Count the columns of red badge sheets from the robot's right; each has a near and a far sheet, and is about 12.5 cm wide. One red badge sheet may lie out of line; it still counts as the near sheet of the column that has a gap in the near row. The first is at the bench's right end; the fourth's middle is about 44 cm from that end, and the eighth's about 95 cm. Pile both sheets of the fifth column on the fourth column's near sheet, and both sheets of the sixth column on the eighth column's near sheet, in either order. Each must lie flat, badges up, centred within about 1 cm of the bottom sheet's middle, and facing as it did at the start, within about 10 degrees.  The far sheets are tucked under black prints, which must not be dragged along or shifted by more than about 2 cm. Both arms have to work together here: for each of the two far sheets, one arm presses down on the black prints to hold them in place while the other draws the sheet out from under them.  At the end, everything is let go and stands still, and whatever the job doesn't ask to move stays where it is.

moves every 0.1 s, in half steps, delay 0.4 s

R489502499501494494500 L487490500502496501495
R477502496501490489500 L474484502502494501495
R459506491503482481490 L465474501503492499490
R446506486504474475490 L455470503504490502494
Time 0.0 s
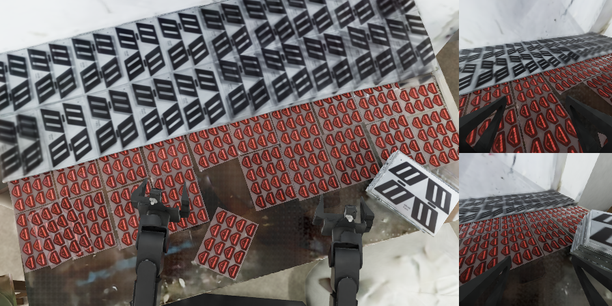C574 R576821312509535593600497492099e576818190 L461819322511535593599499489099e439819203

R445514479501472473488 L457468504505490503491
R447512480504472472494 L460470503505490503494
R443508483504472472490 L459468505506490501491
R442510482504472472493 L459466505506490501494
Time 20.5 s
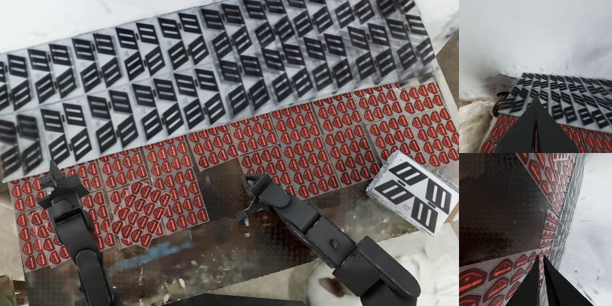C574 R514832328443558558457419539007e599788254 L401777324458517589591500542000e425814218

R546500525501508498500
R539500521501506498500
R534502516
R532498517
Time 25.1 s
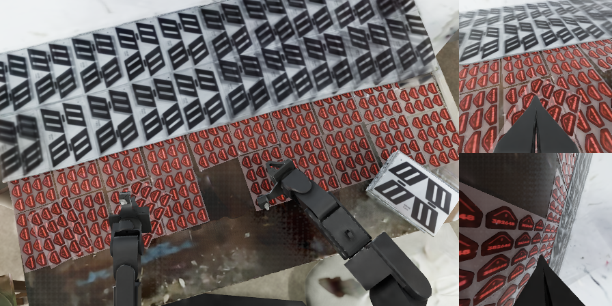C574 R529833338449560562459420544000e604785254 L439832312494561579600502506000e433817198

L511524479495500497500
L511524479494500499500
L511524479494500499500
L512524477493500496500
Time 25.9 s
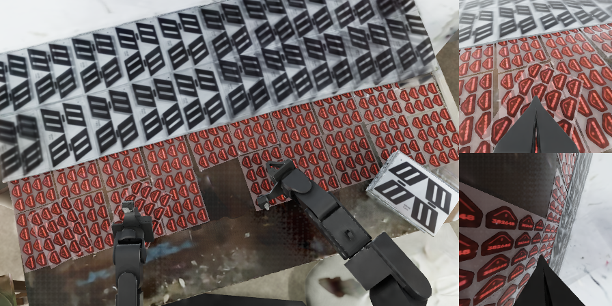C574 R529833338449560562459420544000e604785254 L440838306495565576600501506000e433816193

L507514490
L507512492
L505506496
L505506496
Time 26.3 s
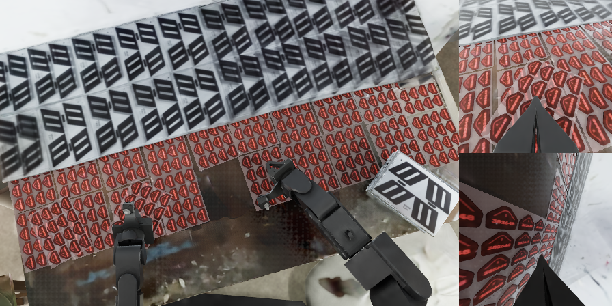C574 R529833338449560562459420544000e604785254 L440839306495566575600501506000e434816192

L502506496
L502506496
L502504496
L502504496
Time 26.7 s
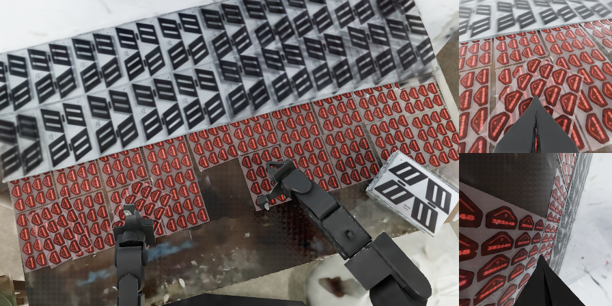C574 R529833338449560562459420544000e604785254 L441840305495566575600500506000e434816192

L502504496
L501504498
L502504496
L495504497
L489506494
L487506495
L482506495
L476506494
L473506495
L472506494
L471506495
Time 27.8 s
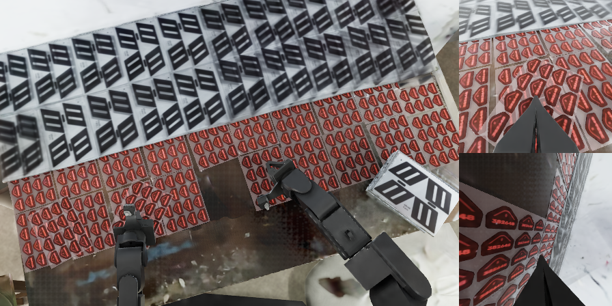C574 R529833338449560562459420544000e604785254 L441840305496566575600500506000e434816191

L471506495
L472506496
L475506496
L477506496
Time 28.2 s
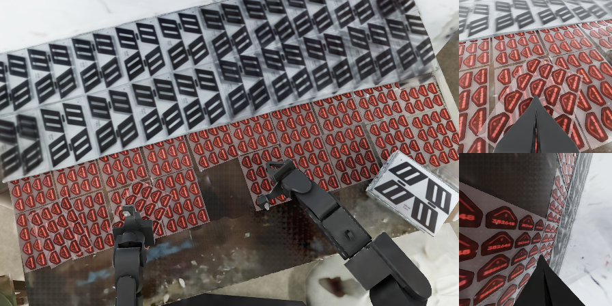C574 R529833338449560562459420544000e604785254 L441840305498566575600499504000e433816191

L477506496
L477506496
L477506496
L477506496
L470506497
L464504499
L463502500
L467500502
L474498506
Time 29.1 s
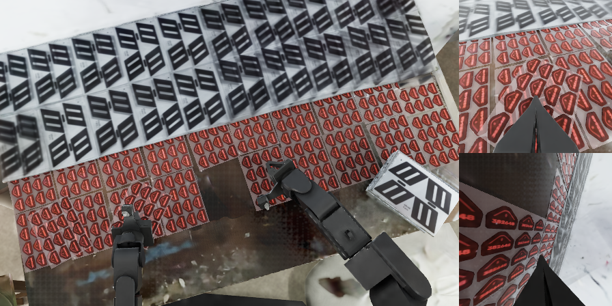C574 R529833338449560562459420544000e604785254 L440840304498566575600499504000e433816191

L475496509501498503500
L474492513
L473488517504496505500
L473480524506496506500
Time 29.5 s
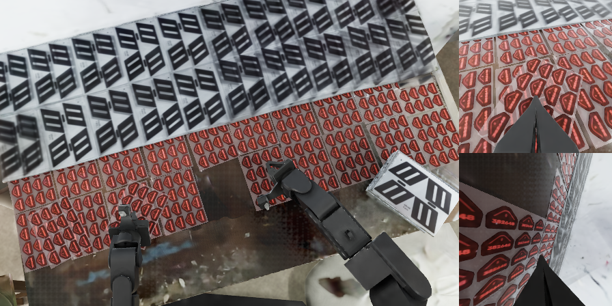C574 R529833338449560562459420544000e604785254 L438840304498566575600499504000e432816191

L475472530507496504500
L476474528507498504500
L478474524507498504500
L479476518507498504500
